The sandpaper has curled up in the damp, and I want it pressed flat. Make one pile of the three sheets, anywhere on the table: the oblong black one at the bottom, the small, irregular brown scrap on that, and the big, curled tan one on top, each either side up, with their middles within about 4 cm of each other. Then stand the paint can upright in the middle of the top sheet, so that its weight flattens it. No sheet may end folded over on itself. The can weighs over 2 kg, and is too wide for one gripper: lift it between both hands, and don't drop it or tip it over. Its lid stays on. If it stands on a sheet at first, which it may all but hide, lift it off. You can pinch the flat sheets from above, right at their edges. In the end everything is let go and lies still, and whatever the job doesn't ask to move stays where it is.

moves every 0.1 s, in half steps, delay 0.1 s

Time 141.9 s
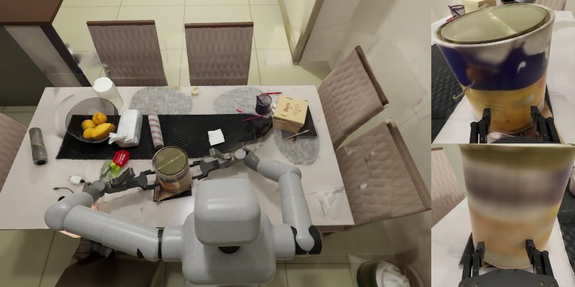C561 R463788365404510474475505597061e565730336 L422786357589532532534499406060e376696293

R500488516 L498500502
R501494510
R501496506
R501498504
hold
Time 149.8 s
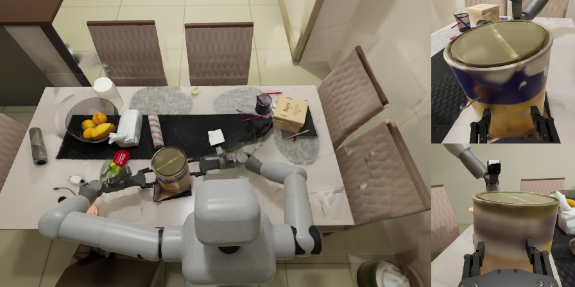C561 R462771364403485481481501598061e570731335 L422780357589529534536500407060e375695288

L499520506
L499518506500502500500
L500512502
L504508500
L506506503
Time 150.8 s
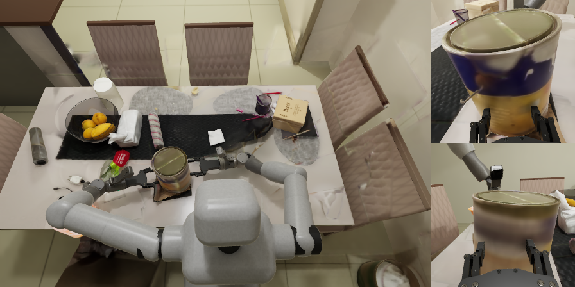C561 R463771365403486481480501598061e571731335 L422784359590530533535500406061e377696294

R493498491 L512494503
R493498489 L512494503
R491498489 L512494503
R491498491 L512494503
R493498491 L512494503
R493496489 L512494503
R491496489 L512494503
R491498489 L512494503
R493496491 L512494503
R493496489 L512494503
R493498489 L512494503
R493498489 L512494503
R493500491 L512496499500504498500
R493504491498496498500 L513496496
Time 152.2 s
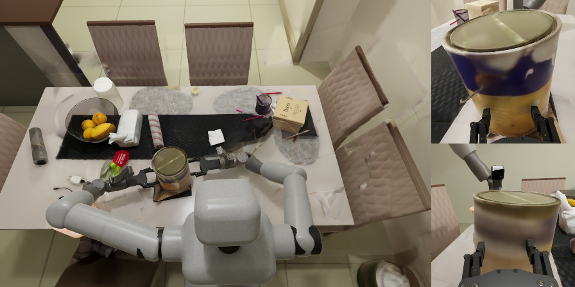C561 R463771365403485481480501598061e570731335 L422784359590530533535500406061e377696294

R493508491499496496500 L513498494498504498500
R491512491501498494500 L513498494
R491516491501498492500 L513498494
R491516491501498492500 L513498494
R491516491501498492500 L513498494
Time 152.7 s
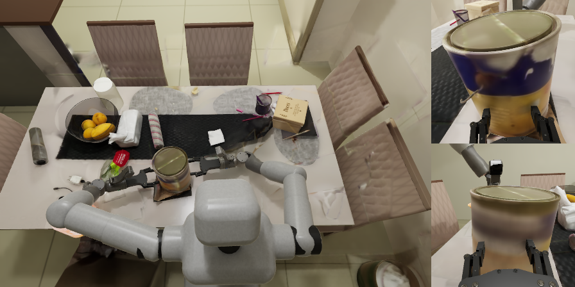C561 R462773366402489481481501598061e570730336 L422784359590530533535500406061e377696294

R489516489501498492500 L511498493
R489516489501498492500 L511498493
R489516489501496492500 L511498493
R489518489499496492500 L511498493
R489518489501498492500 L511498495
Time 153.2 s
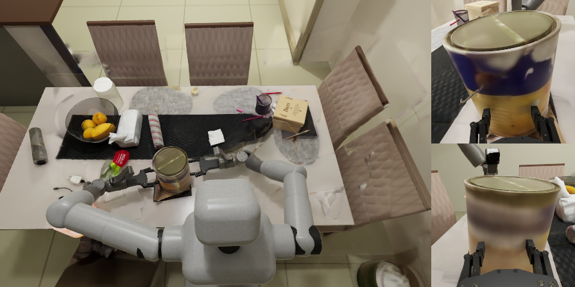C561 R462777367402497482482501598061e570729336 L422784359590529533535500406061e377696295

R489518489501498492500 L511498495
R500500500500500500500 L500500500500500500500
R500500500500500500500
hold
R500492498
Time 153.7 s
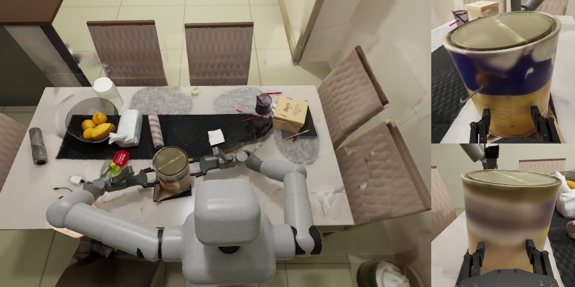C561 R462778367402499482482501598061e570728337 L423784359590529533535500406061e377696295

R500492496
R500494496
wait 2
L500498498
L498498498
L496494498
L496490500
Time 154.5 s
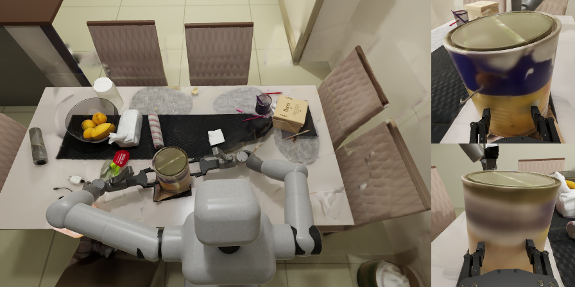C561 R462778366402499483483502598061e571728337 L422783359590529533534500406061e377696294

L498486500
L498484502
L498486504
L498488504
L498494500
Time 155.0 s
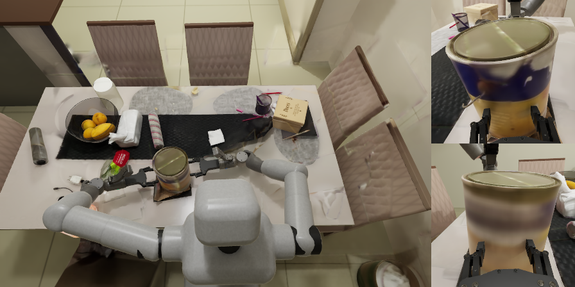C561 R462778366402499483483502598061e571728337 L422780359590529532534500406060e376695292

hold
hold
hold
R502498502500500498500 L496500501
R505500505500500496500 L494500501
R505500509503498490500 L492502503
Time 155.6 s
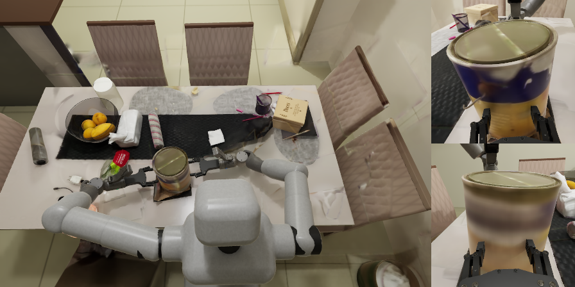C561 R462777366402500482482502598061e571727337 L422780359590529532534500406060e376695291

R504502513504496484500 L492502503498498502500
R504502515504496482500 L494502501
R504502517504496482500 L496500503
R502502516506496481500 L496502501
R502500518506496481500 L496502501
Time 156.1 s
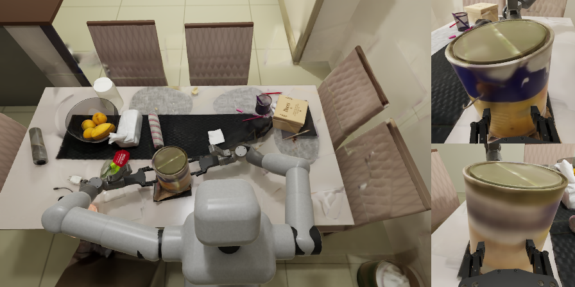C561 R462778367403513478478501597061e571721340 L422780359590530532534499406060e376695291

R500498514503500488500 L496502501
R501498510
R503500506
R503502504
R503502504
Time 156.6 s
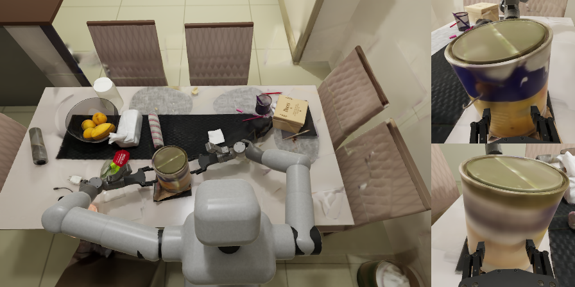C561 R462778369405520477477501597061e571717341 L421780359590530532534499406060e376695291

R503502504
R501502504
R501500504
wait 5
R500500504498500500500 L502498502498500500500
R499502506494500499500 L501498506496500500500
R497502506492500501500 L501496508494502499500
R495502505490498501500 L501496508492502499500
R497502508490500501500 L501498508492502499500
R497500508490500499500 L503498506492502499500
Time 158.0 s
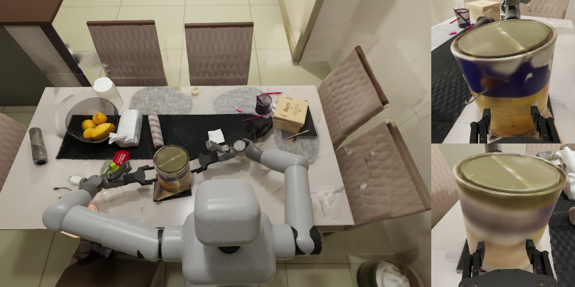C561 R462779371405520476477506597061e569718341 L421780360590531531535494407060e376694292

R497502506490500499500 L503498506492502499500
R495500507492500501500 L503496506492502499500
R496500503 L501496504
hold
hold
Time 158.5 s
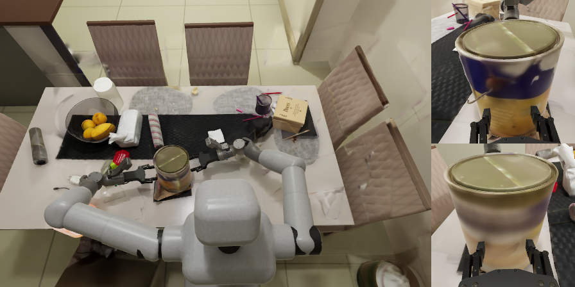C561 R462779372405519475477512596061e567720341 L421779361590532529534488407060e377694294

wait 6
L504500502
R498500498 L505500505
L505500505
R498500498 L506502503
R496498498 L506500501
R495496495 L506498501
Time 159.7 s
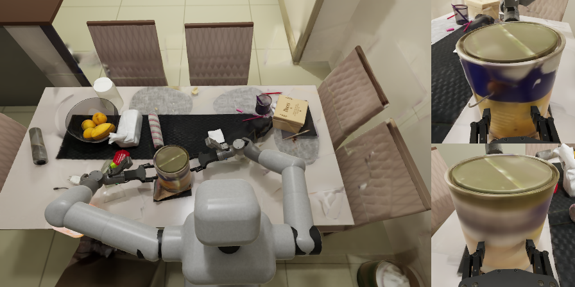C561 R461779372405518475477513596061e567720341 L422779362590532529534488407060e377694295

R495494495 L506496503
R493492493 L506494503502500498500
R493490493500496502500 L506492503
R491488493 L505490505
R491490493 L505492505
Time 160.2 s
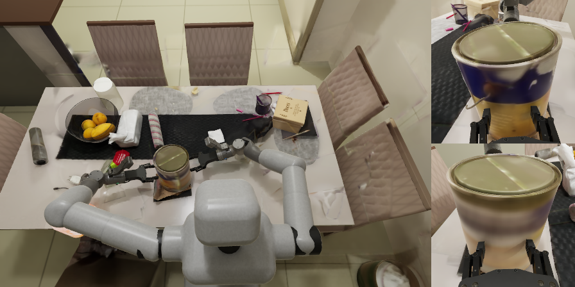C561 R461779372405519475477513596061e567720341 L422779362590532528533488407060e377693295

R491490493 L503494504
R491490493 L504496502
R491490493 L504496502
R491490493 L504496502
R491492493 L504496502
R491492493 L503496504
R493492493 L505496505
R493492493 L506496503
R491492493 L504496502
R491492493 L503496504
R493492493 L505496505
R493492493 L505496505
R491492493 L505494507
R491494495496498501500 L507494509498500500500
R489492495 L508492513
R487490494 L508492515
R485486490 L509490511
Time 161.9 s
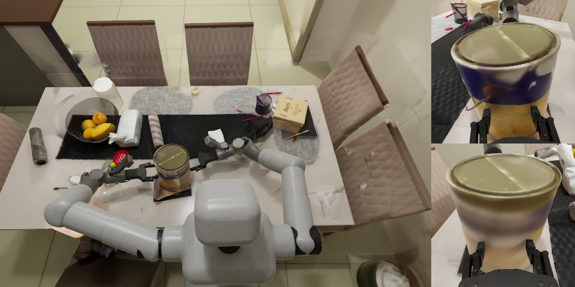C561 R461779373405519475477515596061e566720341 L423778363590533527533487407060e377693295

R483484488499496506500 L509488509
R485484488499496506500 L509488509
R485486488 L509488509
R485486488 L509490509
R485486488 L509490509
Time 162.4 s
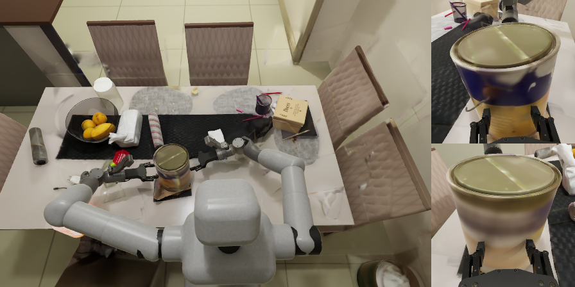C561 R461779373405519475477515596061e566720341 L423778363590534527533486407061e378692296

R485486488 L509490509
R485486488 L509490509
R485486488 L509492511
R485486488 L509492511
R485486488 L509492509
R486486486 L509490509
R486486486 L509490509
R485486488 L509490509
R485486488 L509490509
R486486486 L509490509e513486528
R486486486 L509490509e522474549
R486486486 L509492509
R486486486 L509492509
R486486486 L509492509
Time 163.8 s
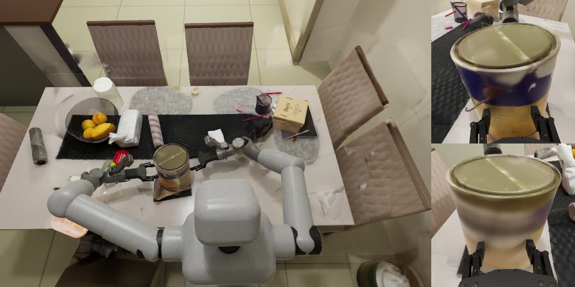C561 R461778373405519475477515596061e566720341 L423778363590534527533486407061e380689301

R486486486 L509492509
R486486486 L509490509
R486486486 L509490509
R486486486 L509492509
R486486486 L509492509
R486486486 L509490509
R486486486 L509492509
R486486486 L509492509
R486486486 L509492509
R486486486 L509490509
R482482482501496504500 L511488509507500495500
R477480477501496506500 L515486510507502495500
R473474473503494508500 L517484508509502495500
R471472470505492509500 L521480509513502496500e487514472
R468468466507492509500 L523478509515502494500e484516466
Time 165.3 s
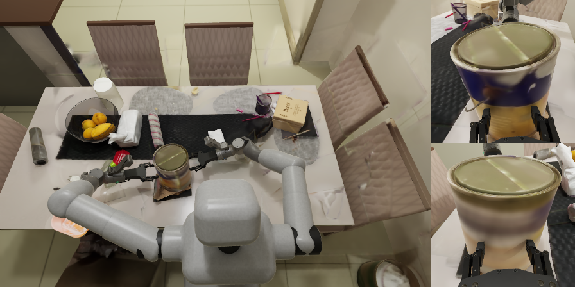C561 R460778373405519475478513597062e566720341 L422778363590533527533487407061e380690301

R500500500500500500500 L500500500500500500500
R500500500500500500500 L500500500500500500500
R501506504 L503506506
R502506502 L501506504
R500504498 L500504500
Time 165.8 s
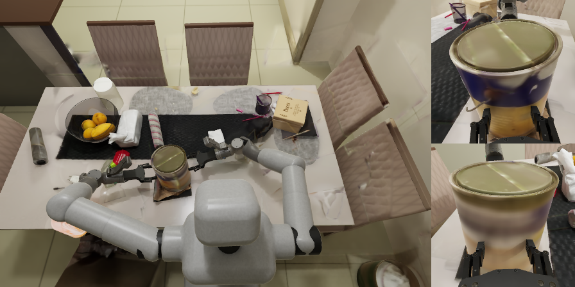C561 R459777372405518475477511597061e566719341 L421779362590534527532489406060e379691298

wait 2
R502502496 L498500498
R504502499 L496500498
R508502499 L494500497
R510502499 L492502497e492512483
R510502501 L492502497e491514479
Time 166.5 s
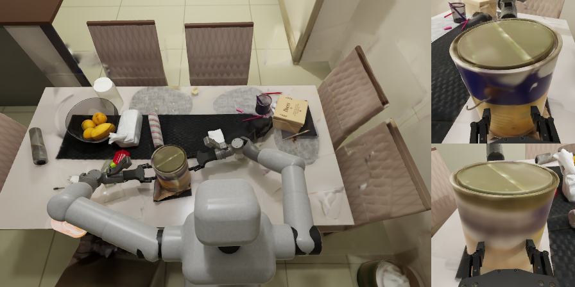C561 R459776372405518475476511597061e566719341 L420779362590534526531489406060e379692298

R512502503 L490500499
R514502504 L488500497
R513502506 L487500494500496502500
R515502508 L481500492501494504500
R517502508 L479496491501494504500
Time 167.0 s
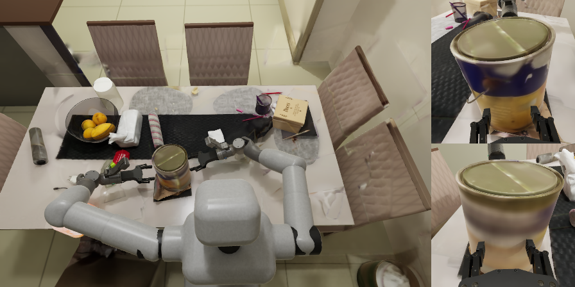C561 R461776372405517474476511596061e567719341 L417779361590534528533490406060e377693294

R517496510500502498511 L477494493503494504500
R513490510500500498511 L473494493503494506500
R507480511498500498508 L471494490503492506500e487508446
R503474510 L473492493503492504500e487514440
R503480508 L484490498504494500500
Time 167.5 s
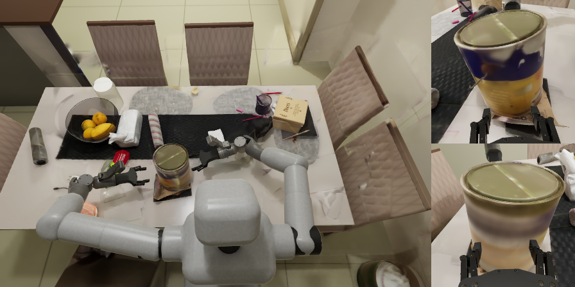C561 R463774372405518473475512596071e569718341 L411778358586539532537495407060e375693285

R503482508498500498500 L488492499504496500500
R501482508 L488496497502496502500
R499480510 L486496496
R501488508 L492494501502496500500e498506482
R501490508498502498500 L490498497502498502500
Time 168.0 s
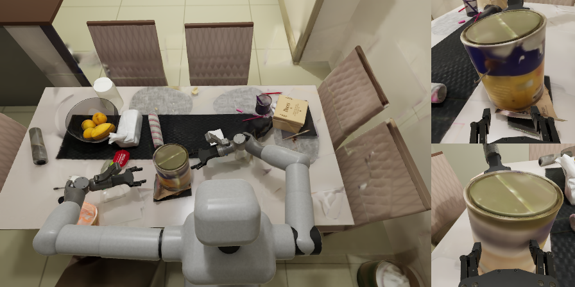C561 R462770372406518472474513596071e569714342 L408777357585539536540497408060e373696277

R499486508 L490498497502498502500
R499486508 L490496499502498502500
R499488506 L490498497501498504500
R500490504 L493498495
R500492504 L497500496
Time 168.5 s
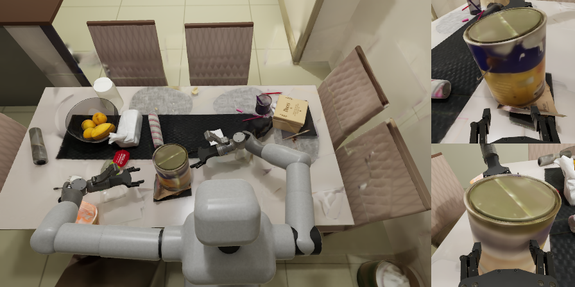C561 R461768373406519472475515596071e570713343 L405776357583541538542499409060e374693277

R501494506
R501498506
R501498506
R501498504
R501498504
R501498504
R501500504
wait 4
R501500504498498500500
R501500506
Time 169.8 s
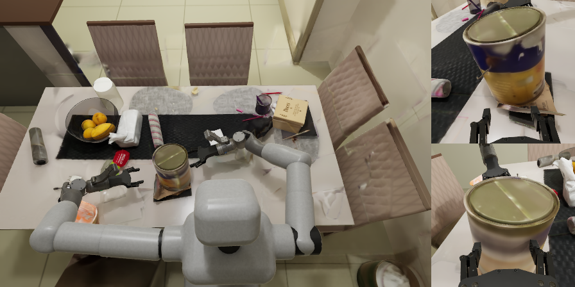C561 R461766374406519472475515596071e569713343 L405776356583541538542499409060e374692278

R497502510496496500500
R497502510496494500500
R492502513496494500500
R492502513496494500500
R493502509
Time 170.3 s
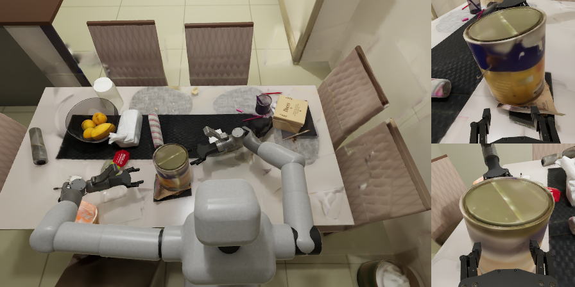C561 R461766376407518467470518594071e564715343 L405776356583541538542499409060e374692278

R495502507498498502500
R495502507496496501500
R496504503
R498502502
hold
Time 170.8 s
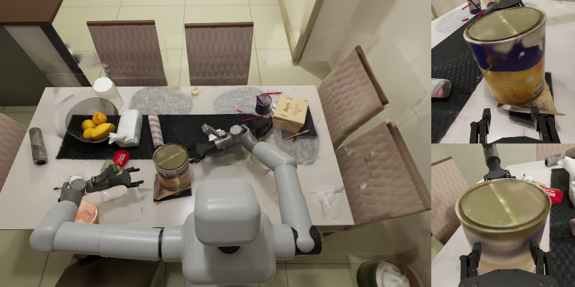C561 R460766378408517464468520593071e558718342 L405776356583541538542499409060e374692278

hold
R498502498
R497502494
R495500491
R495498491
R495498493
R493498491500496500500
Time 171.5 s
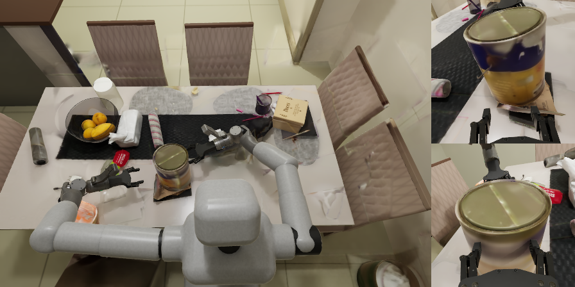C561 R459766377408517465469520593071e559718342 L405776356583541538542499409060e374692278

R493498489
R493496489502498500500
R494496487504498500500
R498496488
R498498488504498499500
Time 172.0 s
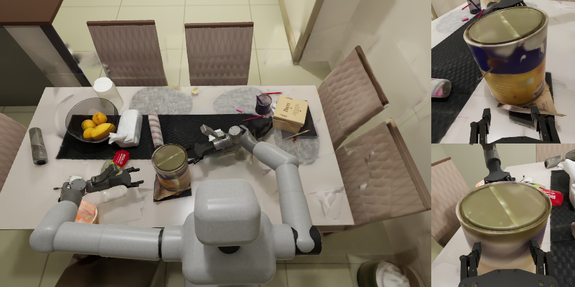C561 R458765376408517465468519593071e559717343 L405776356583541538542499409060e374692278

R495498489
R496496487504496499500e510500499
R496496487e512500499
R494492487502498500500
R494494485504498500500
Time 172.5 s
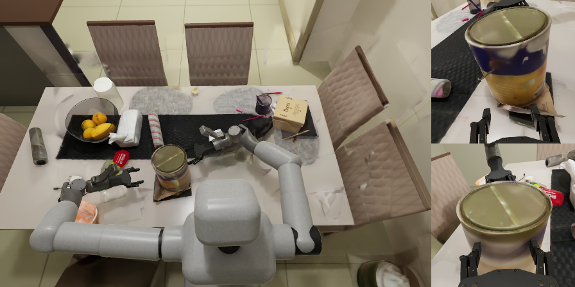C561 R458765375408520465468516593071e562715343 L405776356583541538542499409060e374692278

R494494483506498499500
R496494485506498499500
R496494485504496499500
R496494485504496499500
R496496485506498499500
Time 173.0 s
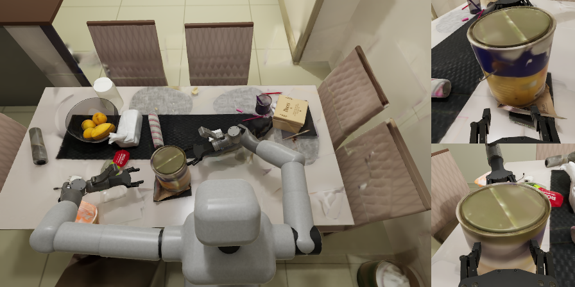C561 R457763374409522466468512594072e565712343 L405776356583541538542499409060e374692278

R496496485506498499500
R494496483
R494494483504498499500
R496494485506498499500
R496494485506496499500
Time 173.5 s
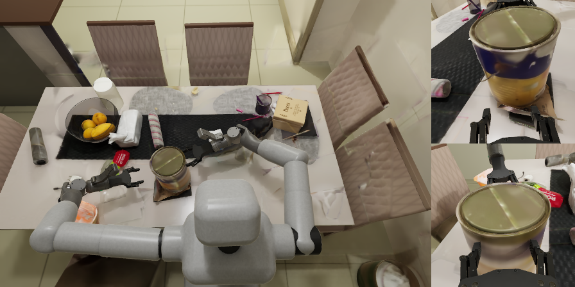C561 R456762372409525468469509595072e567709344 L405776356583541538542499409060e374692278

R496496485
R496496485504498499500
R496496485
R496496487504498499500
R496498487504498499500
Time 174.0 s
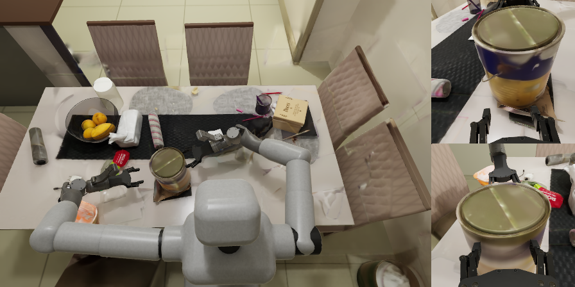C561 R456761370409527468469506595072e568707344 L405776356583541538542499409060e374692278

R496496487504498499500
R496498487
R495498489504498499500
R495498489
R495496489
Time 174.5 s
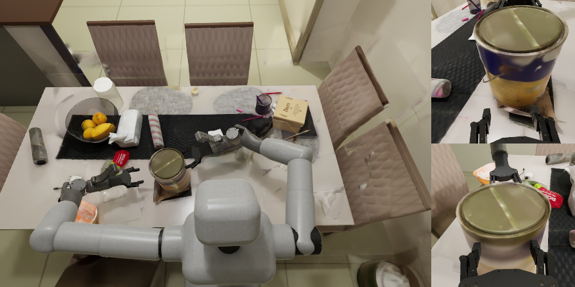C561 R456761369410529469468503595072e569705344 L405776356583541538542499409060e374692278

R497498490
R497498492
R497500492
R497500492
R497500492
R497500494
R497500496
R499500496
R499500496
R499500496
R499500496
R499500496
R499500496
R499500496
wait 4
R497500496502498500500
R495498495
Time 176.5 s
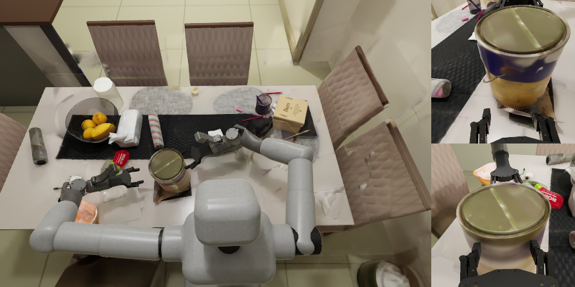C561 R455760369410530469468502595072e570704344 L405776356583541538542499409060e374692278

R493498495
R492498497500500498500
R491498495
R491496495
R491498495
